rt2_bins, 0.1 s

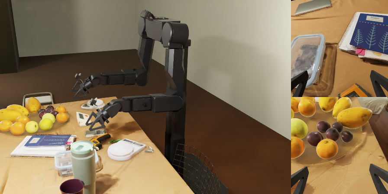R 615 -268 136, 85 -8 -52, -1 -99 13, 99. L 613 271 140, 85 9 -51, 1 -99 -16, 99. Base. Camera 834 1705 817, -32 -88 -34, -94 34 0

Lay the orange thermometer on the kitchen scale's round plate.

0 128 128 128 128 128 128 2 127 118 125 122 133 115 2 128 128 128
